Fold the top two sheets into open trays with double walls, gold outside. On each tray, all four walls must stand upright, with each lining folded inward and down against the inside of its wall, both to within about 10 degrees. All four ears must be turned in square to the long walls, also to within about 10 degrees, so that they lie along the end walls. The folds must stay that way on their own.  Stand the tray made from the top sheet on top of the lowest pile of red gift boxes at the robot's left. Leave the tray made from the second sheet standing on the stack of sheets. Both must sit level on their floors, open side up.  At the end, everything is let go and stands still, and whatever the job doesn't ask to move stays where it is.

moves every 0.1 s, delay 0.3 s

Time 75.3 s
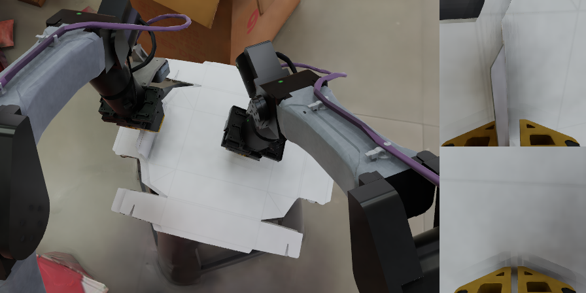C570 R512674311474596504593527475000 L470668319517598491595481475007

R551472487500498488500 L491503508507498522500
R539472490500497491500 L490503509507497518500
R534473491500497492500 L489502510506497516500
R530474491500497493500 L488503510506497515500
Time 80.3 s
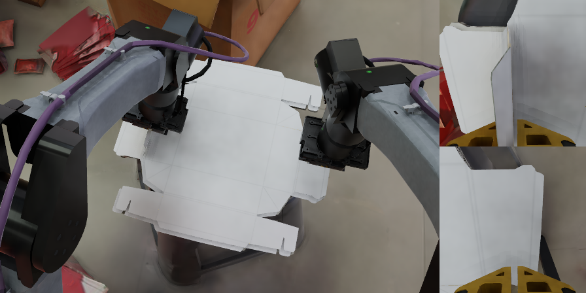C570 R544666303500600500597500477000 L470670321477597503594523476004

R500505498 L489485502
R500506498 L480485504
R501506497 L469486507
R501507497 L465487508
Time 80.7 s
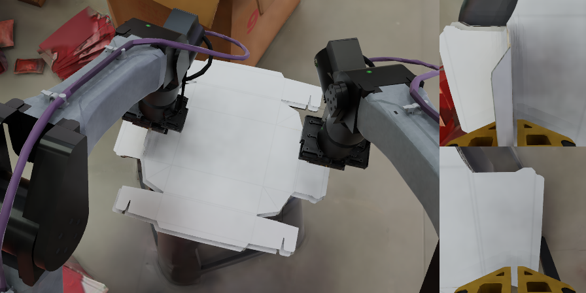C570 R543666304500600501597500477000 L470669321477597502594523476004

R501507496 L473487506
R501513495 L486487503503502499497
R501519495 L495487501503503500497
R501523495 L499486501503503500497
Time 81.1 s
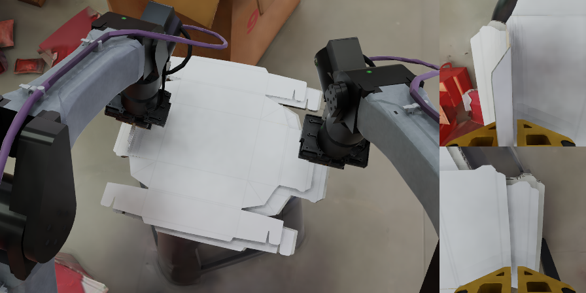C570 R543666305500600502597501477000 L460669323477597500595523478003

R501523495 L499487501503503500497
R500518496 L499487501503502500497
R500516497 L499486501503502500497
R500515498 L499487501503502500497
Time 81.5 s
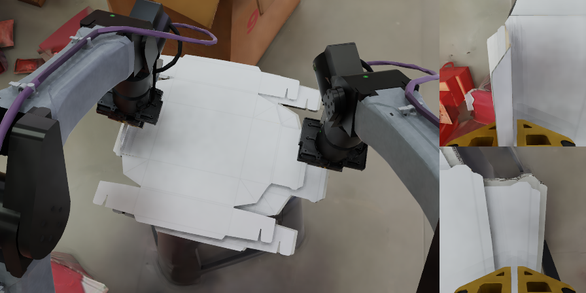C570 R543670304500600501597500477000 L459669323477597500595523477003

R501516496 L499487500503501499497
R501517495 L499488501503501499497
R501516495 L499491502
R501513495 L499496502
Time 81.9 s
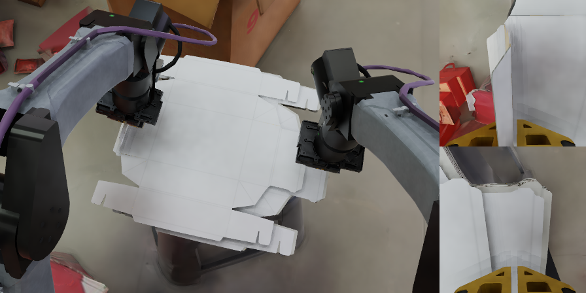C570 R543672305500600502597501477000 L459668323477597501594523476003

R501511495
R501508495
R501508495
R501508494
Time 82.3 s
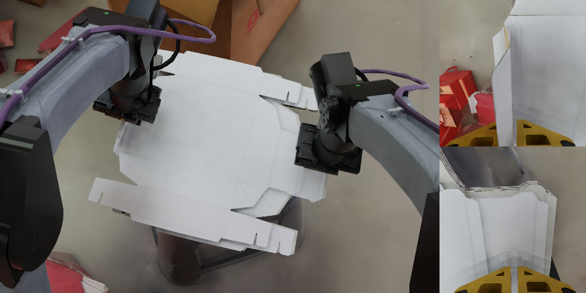C570 R543675305500600502597501477000 L459665323478597503594523475003

R501508494
R501507494
R500504496
R500503497
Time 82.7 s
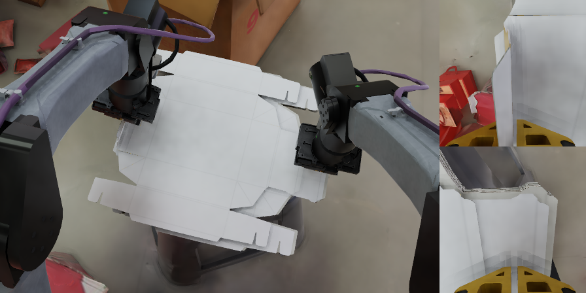C570 R543676304500600501597500477000 L459665324478597503594523475003

R500503497
R500503497
R500503497
R501503497
R500502497
R500502497
R500503497 L493501502
R501502497 L485501504
R501502497 L475501509500502500497
R500503497 L469501515500506500497
R500503497 L478501522501514500497
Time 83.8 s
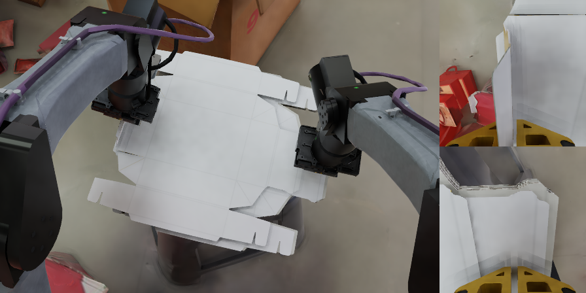C570 R543676304500600501597500477000 L457665324477597503595523476003

R500502497 L489500530502521500497
R501502497 L501502536502527500497
R501502497 L504506537501529500497
R500503497 L506510534499529500497
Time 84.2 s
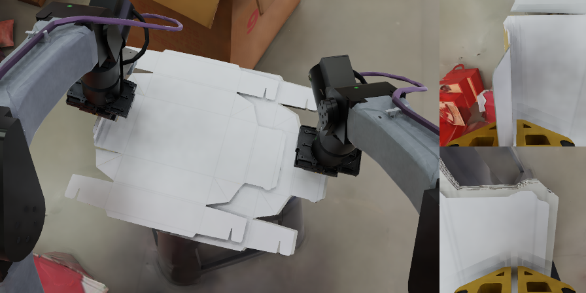C570 R543676304500600501597500477000 L447664327478597503593522472003

R500502497 L508510532499529500497
R500502497 L509509532499529499497
R501502497 L510508530499529499497
R500502497 L513509528499529498498
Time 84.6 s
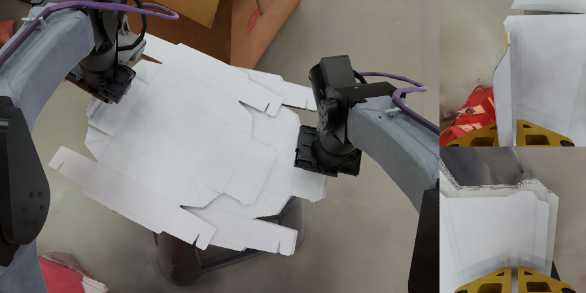C570 R543676304500600501597500477000 L448663336479597510583523449003

R500502497 L517510524499529498498
R500502497 L521511521498529498498
R501502497 L525511520498529499498
R501502497 L528511519499529499498
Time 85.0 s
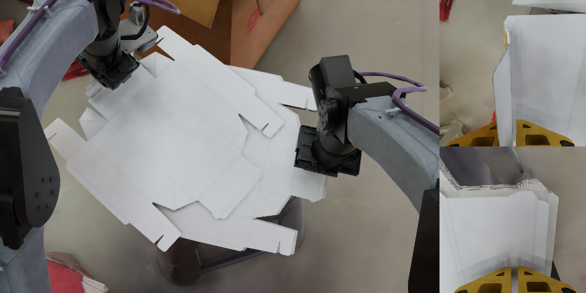C570 R543676304500600501597500477000 L450663344482597515568524430003

R500502497 L532511516498530498498
R500502497 L536511513498530498498
R500502497 L537511513498530498498
R500502497 L537512510498530498498
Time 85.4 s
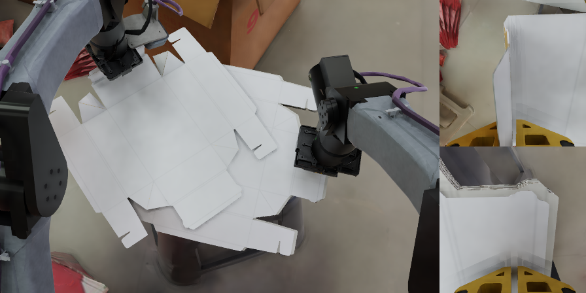C570 R543676304500600501597500477000 L454663349485597519549524416002

R500502497 L537512508498530498498
R501491497 L537515505498530498498
R501479497 L538517505498530498498
R500468497 L530518504498522498498
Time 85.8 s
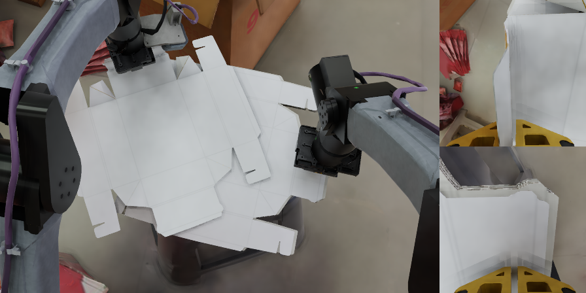C570 R543676304500600501597500477000 L462662352491597522527524407002

R500458497 L523519505498515498498
R484459501501498502500 L516518504499509498498
R469464503503496504500 L514519503499507498498
R460471502504495506500 L513520503498506498498
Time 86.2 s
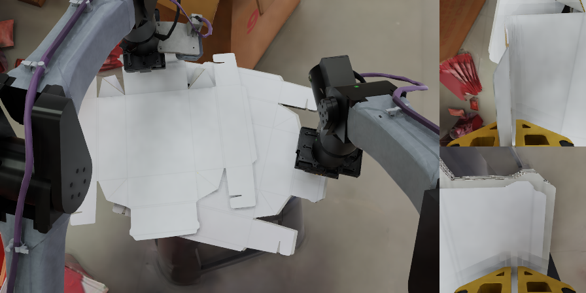C570 R544674302500600496597499477000 L467663352495597522508523403002

R452474501504494507500 L513520502498505498498
R450476503504495509500 L512520502498504498498
R452477505504496509500 L513520502498504498498
R451479504503496510500 L513520502498504498498
